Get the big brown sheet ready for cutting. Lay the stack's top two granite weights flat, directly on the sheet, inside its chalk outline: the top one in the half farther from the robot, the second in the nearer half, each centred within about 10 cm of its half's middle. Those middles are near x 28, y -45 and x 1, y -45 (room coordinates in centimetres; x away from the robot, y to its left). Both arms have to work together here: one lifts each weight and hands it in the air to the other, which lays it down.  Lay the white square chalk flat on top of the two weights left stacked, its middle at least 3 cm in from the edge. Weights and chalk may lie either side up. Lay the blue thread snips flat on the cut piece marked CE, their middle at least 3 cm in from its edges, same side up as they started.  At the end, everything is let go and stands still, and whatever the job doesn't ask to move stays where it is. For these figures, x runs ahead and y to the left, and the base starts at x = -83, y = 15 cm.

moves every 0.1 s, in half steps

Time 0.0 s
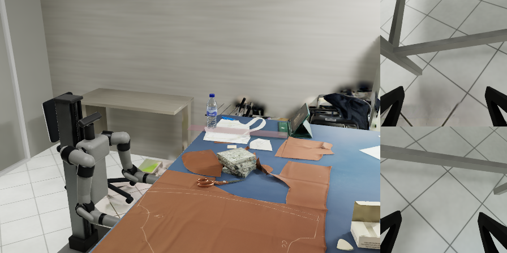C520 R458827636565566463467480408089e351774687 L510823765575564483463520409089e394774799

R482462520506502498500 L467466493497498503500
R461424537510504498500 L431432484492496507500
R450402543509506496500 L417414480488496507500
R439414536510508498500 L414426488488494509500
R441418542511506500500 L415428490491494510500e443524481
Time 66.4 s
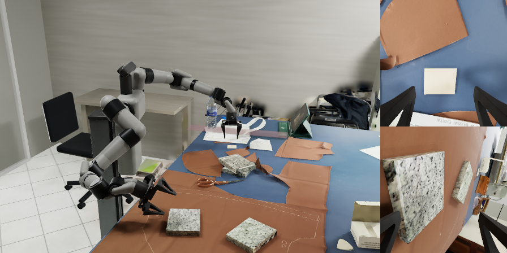C520 R481674540587549499549413500090e393675605 L553681715499595469400500503064e475610767

R494490500e508506503
R494486500
R492486499
R494490500
R494492498
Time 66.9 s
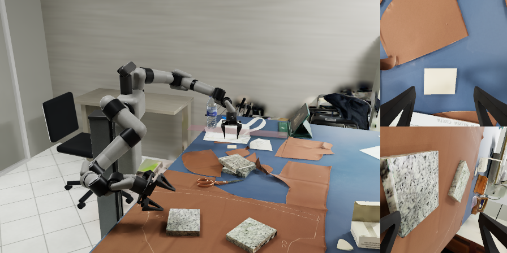C520 R480670540587549499549413500090e394675604 L553681714499595469400500503064e475610767

R494490500
R494494500e506504504
R494494500e508506503
R496496500
R494504498
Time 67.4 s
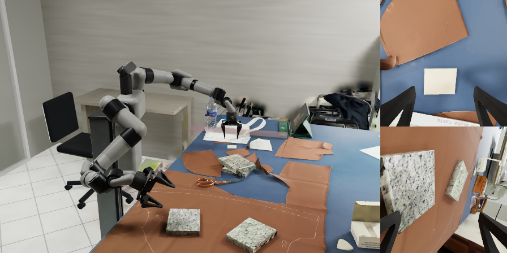C520 R480667540587550499550413500090e395675604 L553681714499595469400500503064e475610767

R496508500
R496508498
R496510500
R494510500
R496506500
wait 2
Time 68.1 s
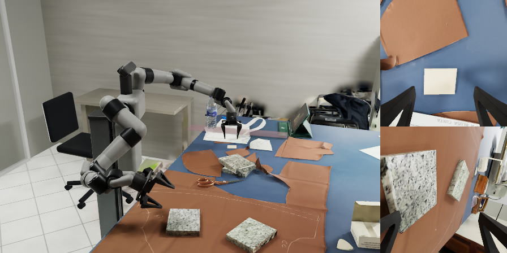C520 R480668540586550499550414500090e395675604 L553681714499595469400500503064e475610767

hold
L500504500
L502510500
L502516500
L504518500500502500500
L502520498
L502518496
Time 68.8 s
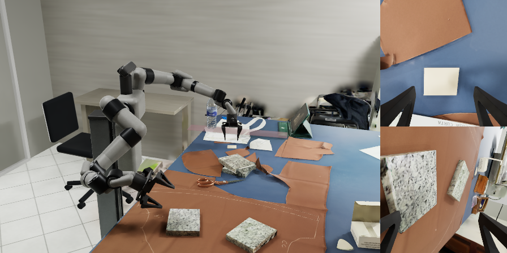C520 R480668540586550499550414500090e395675604 L554684715499595470400499503064e476611767

L504516494
L504516498498502498500
L504516498
L506516498
L506516498500502498500
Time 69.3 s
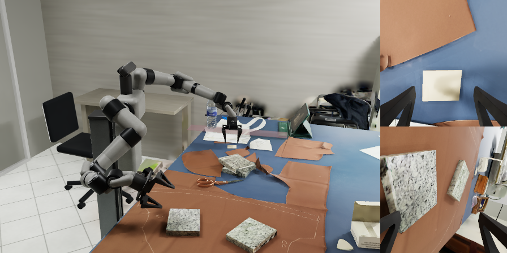C520 R480668540586550499550414500090e395675604 L554688715498595470400499503064e476614766

L504516494
L506514494
L506516496
L504514498
L502512496
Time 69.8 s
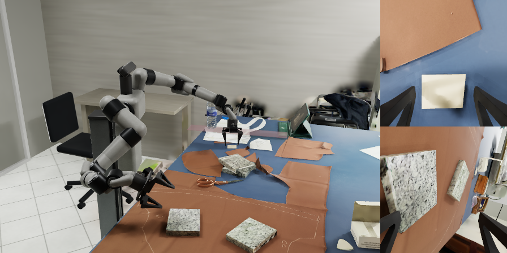C520 R480668540586550499550414500090e395675604 L555692715498595470400499504064e477616765

L502510496
L504512496
L504512498
L502512498
L502512498
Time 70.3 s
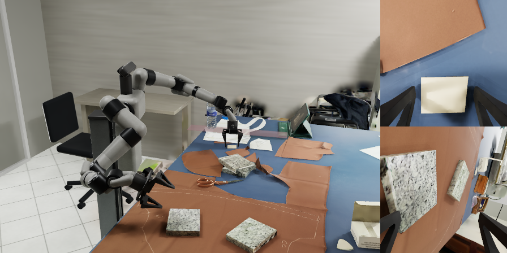C520 R480668540586550499550414500090e395675604 L555694715498595470400500504064e478617765

L500500500500500500500
L500500500
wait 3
L500500498
L500498498500500500495
L500498500500500500495
L500500500500500500492
L500500500500500500492
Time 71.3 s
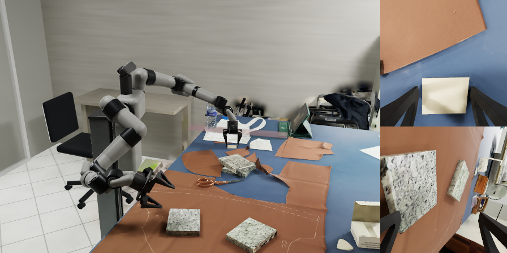C520 R480668540586550499550414500090e395675604 L555694714499595470400500504055e478617765

L500498500500500500492
L500498500500500500492
L500500500500500500492
L500498500500500500492
L500498500500500500495
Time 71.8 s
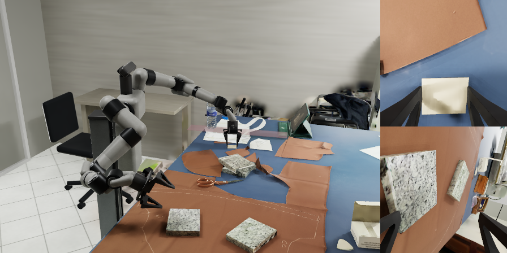C520 R480668540586550499550414500090e395675604 L555694714499595470400500504049e478616765

L500498500500500500495
L500478500500500500506
L500456500
L500424500
L502402500
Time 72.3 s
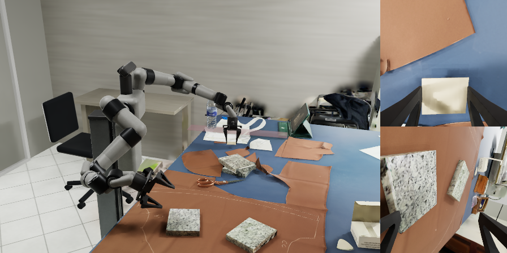C520 R480668540586550499550414500090e395675604 L554686714497596471400498505049e477613765

L506430502
L506468502
hold
L494504502
L496500502
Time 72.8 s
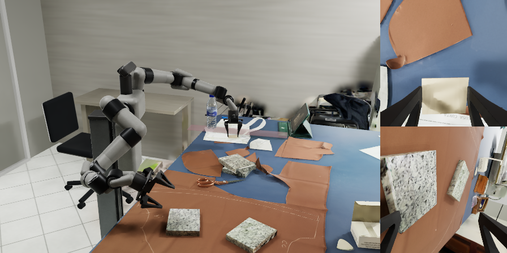C520 R480668540586550499550414500090e395675604 L556678714499596471400500505049e476609766

hold
hold
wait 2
L500496470
L498492440
L498488414
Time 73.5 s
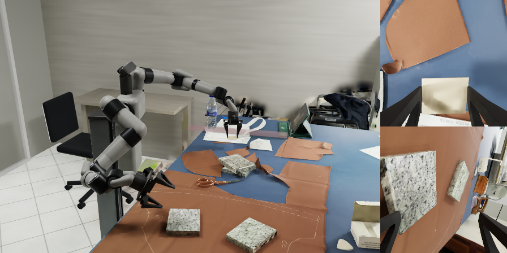C520 R480668541586550500550414500090e395675604 L554679710498596471400498502049e477610764

L501488432498506496500
L504486440498504496500
L505486435
L504484419
L506484439
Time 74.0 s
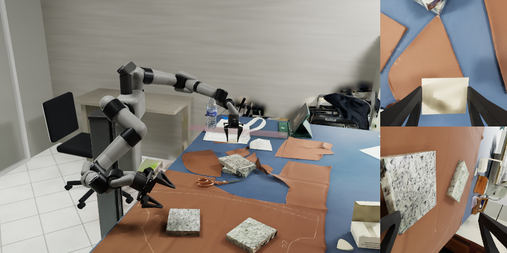C520 R480668541586550500550414500090e395675604 L553678693497595470400498505049e482611756

L508484445
L510484439
L508482421
L506484437500504496500
L508484443
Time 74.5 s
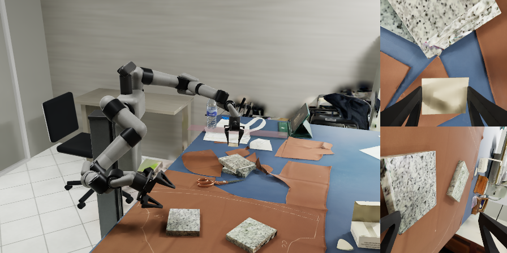C520 R480668541586550500550414500090e395675604 L553676679496595470400498506049e486612747

L510486439
L506482423
L502484438
L504484442
L508486439
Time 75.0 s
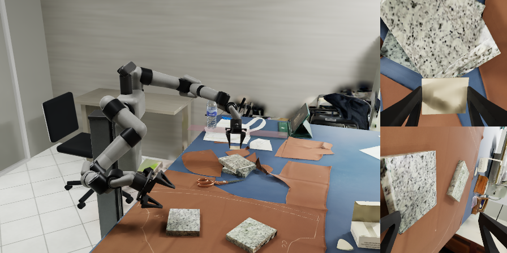C520 R480668541586550500550414500090e395675604 L554674665497595470400498504049e489613737

L504484423500502496500
L498484438498506498500
L500492442
L505500437
L500500444
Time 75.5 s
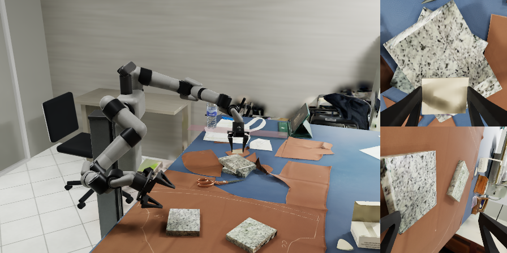C520 R480668541586550500550414500090e395675604 L554673651497595470400499506049e491614725

L493522458
L503552486
L508550501
L504526500
L503506492
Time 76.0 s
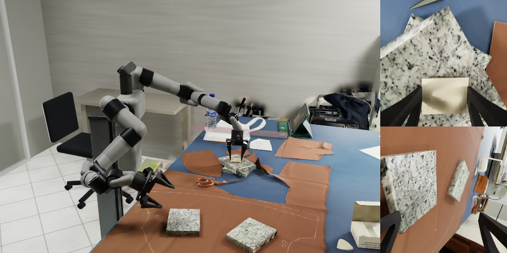C520 R480668540586550499550414500090e395675604 L553682648496595470400497506049e491618721

L507504491
L508502493500502496519
L506500496500500496519
L506498496500500496512e502508502
L504496496
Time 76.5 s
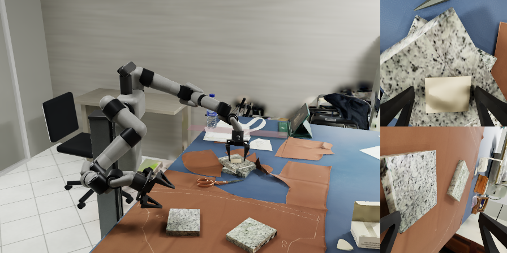C520 R480668540586550499550414500090e395675604 L554682648498596471400500506067e491619721

L500498496
L500496496
L504496498
L502498498
hold
L502468502
L502438504
L502416504
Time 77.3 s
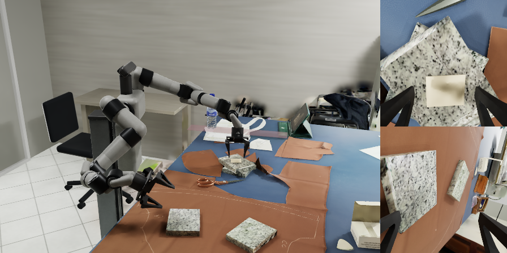C520 R480668540586550499550414500090e395675604 L553676647498595470400500507067e491616721

L505416510
L503454510
L503484508
L500502506
L500502506
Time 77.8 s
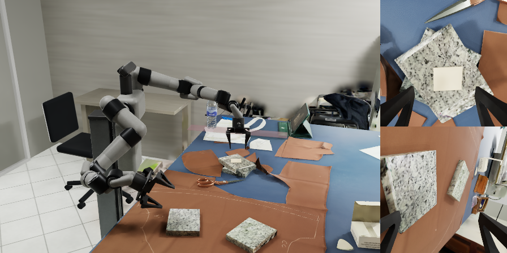C520 R480668540586550499550414500090e395675604 L554666647499595470400501507067e491611721

L498504506
L498502506
L500502506
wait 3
B502504500
B503509500
B504513500
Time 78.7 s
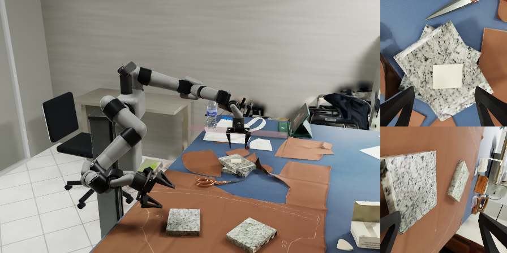C520 R480668541586550499550414500090e395675605 L554667649499595470400501507067e491611723

B505516500
B505517500
B505517500
B505518500
B505518500
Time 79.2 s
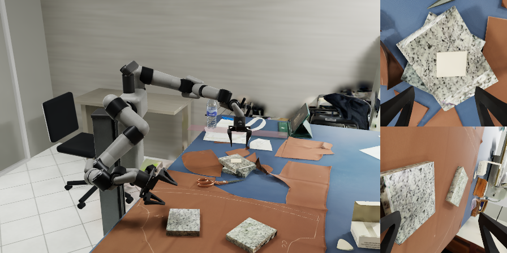C520 R482668547586550499550414500090e397675610 L556667654499595470400501507067e493611728

B505518500
B504518500
B504517500
B504517500
B504517500
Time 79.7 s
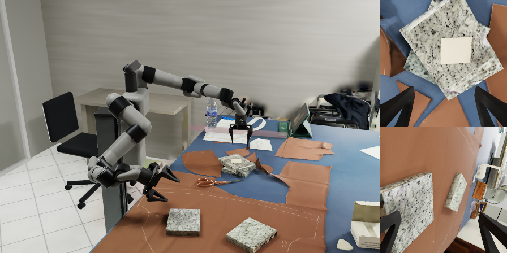C520 R484668552586550499550414500090e399675616 L558667659499595470400501507067e495611733

B504518500
B504518500
B503518500
B503518500
B503518500
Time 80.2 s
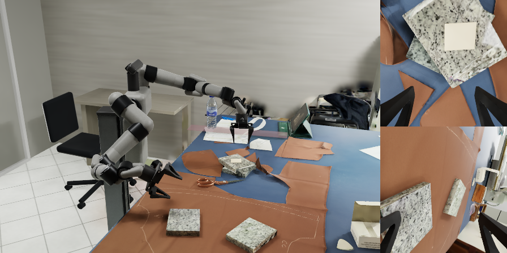C520 R486668558586550499550414500090e401675621 L560667665499595470400501507067e497611739

B503518500
B504518500
B504518500
B504518500
B504517500
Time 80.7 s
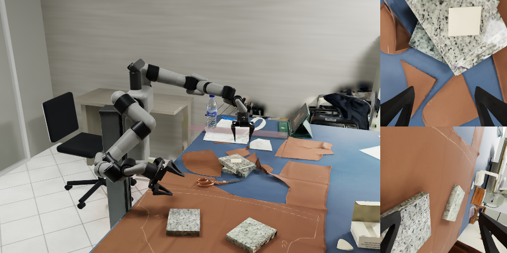C520 R488668563586550499550414500090e403675627 L562667671499595470400501507067e499611744

B503517500
B503517500
B502513500
B501509500
hold
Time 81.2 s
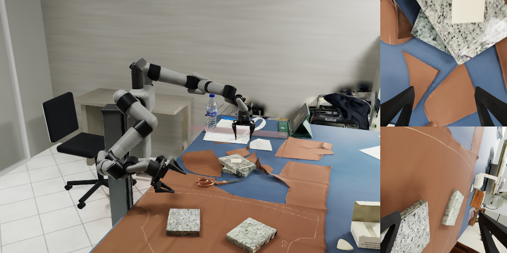C520 R489668567586550499550414500090e405675631 L564667675498595470400501507067e500611749

hold
hold
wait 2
L506496528500496500500
L514492557500490500500
L524490580500484500500
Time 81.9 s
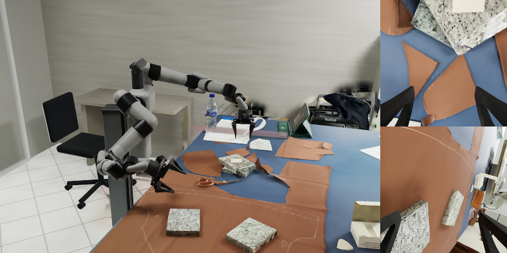C520 R489668568586550499550414500090e405675631 L565666681498595470400499503067e500611753

L523492560500488498500
L520488555500490496500
L516486557500490498500
L521486571500486498500
L520488559500488498500
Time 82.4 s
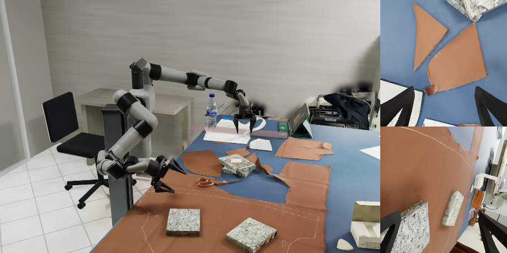C520 R490668568586550499550414500090e405675631 L569666697501596471400499493067e499610764

L520486553498490496500
L518486559498488498500
L523482570500486498500
L520488559500488498500
L516486553500490498500
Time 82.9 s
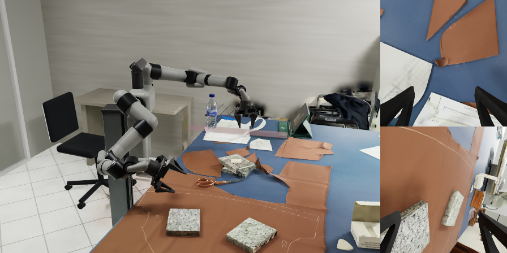C520 R490668568586550499550414500090e405675631 L573664712504596471401500483067e497608772

L516484557500490498500
L519484571500488498500
L516486555498490498500
L514486553498490498500
L514486557498490498500
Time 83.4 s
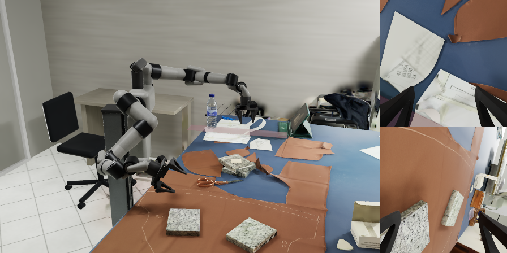C520 R490668568586550499550414500090e405675631 L576662726507596471404500474067e494607778

L517484569500490496500
L514488553500492498500
L510492551498492498500
L510492559498492498500
L512492579500490498500
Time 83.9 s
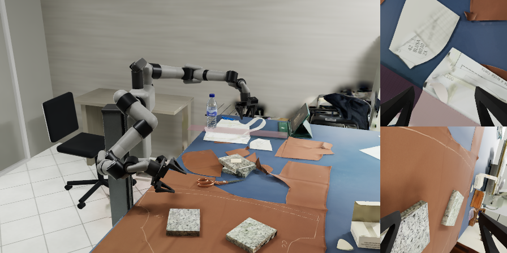C520 R490668568586550499550414500090e405675631 L578660741510595472406500466067e491606784

L508492556500494498500
L506494554500494498500
L505496564498492500500
L504496576498490500500e482506533
L504496560500492498500e486506527
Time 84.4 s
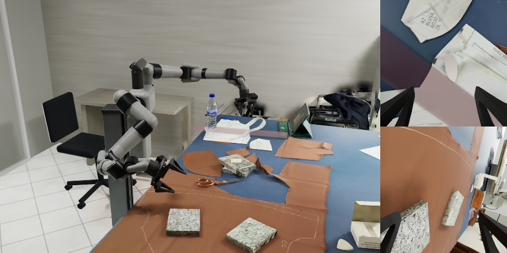C520 R490668568586550499550414500090e405675631 L579659756512595472409500459067e488606790

L498502556502496498500
L494502559500496500500
L495502573500494500500
L498500558
L498500556500494498500
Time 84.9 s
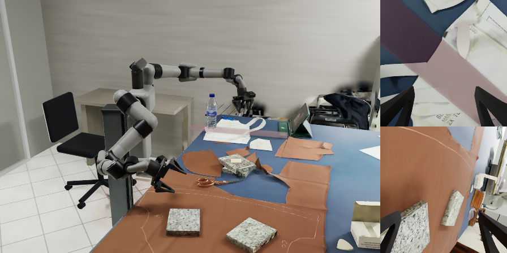C520 R490668568586550499550414500090e405675631 L578661771513596474411500455067e484606795

L497498564500494498500
L496500579500494498500
L496500560
L494502559500494498500
L493502563500494498500
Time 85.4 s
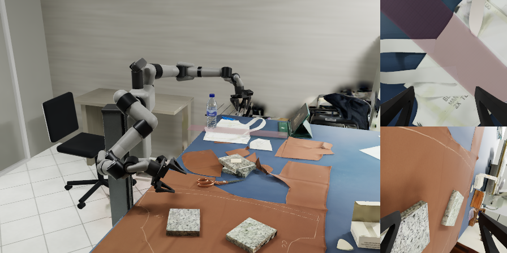C520 R490668568586550499550414500090e405675631 L576662785515596474412501452067e480606800

L492504577500492498500
L494502561500492500500
L490506553498492500500
L486510557498492498500
L481514574500490498500
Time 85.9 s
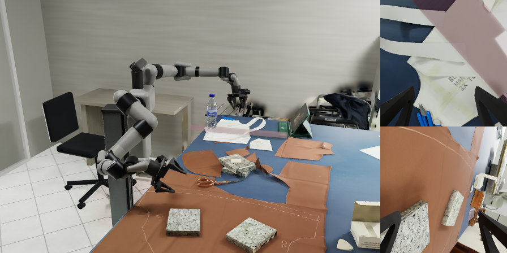C520 R490668568586550499550414500090e405675631 L573665799515595474416499446067e476606803

L490508555502492498500
L488508549502492496500
L482514551500490496500
L471524566500486498500
L481516548502492498500
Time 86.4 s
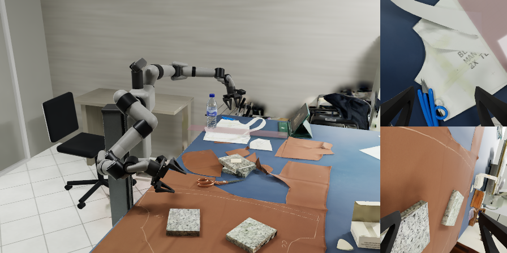C520 R490668568586550499550414500090e405675632 L567669814518595476422500438067e471606808

L479516540502492498500
L475522542502490498500
L466532553500488500500
L473524544502490498500e477506518
L480516534502494498500
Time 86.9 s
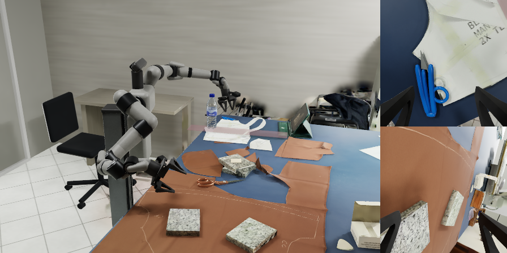C520 R490668568586550500550414500090e405675631 L560676823520595478427500432067e466607811

L484514527500494498500
L482512531500492498500
L486510527502494498500
L489508521
L493506515500498498500
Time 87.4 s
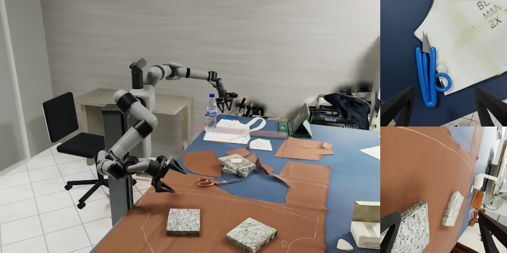C520 R490668568586550500550414500090e405675631 L557679829521595479431500428067e464607813

L495506512
L495504514502498498500
L495504516502496498500
L495504516
L497502512
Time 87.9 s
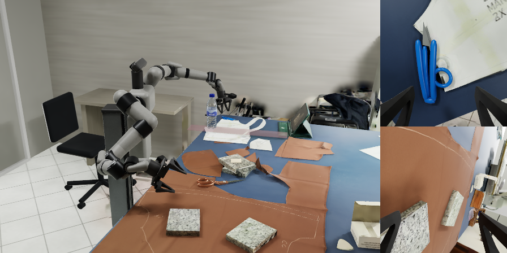C520 R490668568586550500550414500090e405675631 L555681831522595479432499427067e463607813

L499500510
L501496508
L502496506
L502498506
L502498506
L500498504
